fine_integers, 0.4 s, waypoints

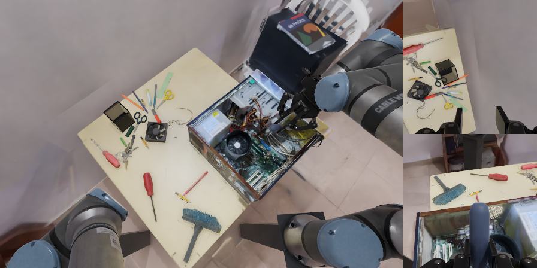R 325 -263 321, -33 62 -71, 88 48 1, 22. L 375 417 536, 47 -3 -88, 78 48 40, 42. Camera 73 3 886, 39 -5 -92, -6 -100 3
32522,-26323,32074,-12380,-20880,-5169,2210,37453,41672,53633,13786,23117,3109,4162

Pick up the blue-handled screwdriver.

32370,-26482,32053,-12494,-20711,-5155,46,37682,41492,53612,13779,23118,3106,4203
